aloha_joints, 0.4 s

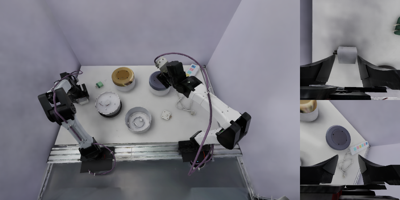R joints 32 78 75 -31 21 -24, 364 -165 274, 85 11 -51, 41 -75 52, 71. L joints 22 118 85 -40 1 1, 394 463 28, 29 10 -95, 35 -94 1, 80. Camera -135 6 857, 51 -5 -86, -8 -100 2
[0.389, 2.057, 1.490, -0.694, 0.013, 0.025, 0.92, 0.560, 1.359, 1.309, -0.542, 0.367, -0.413, 0.82]

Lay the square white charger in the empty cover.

[0.385, 2.061, 1.483, -0.656, -0.005, -0.001, 0.93, 0.560, 1.359, 1.309, -0.542, 0.367, -0.413, 0.81]
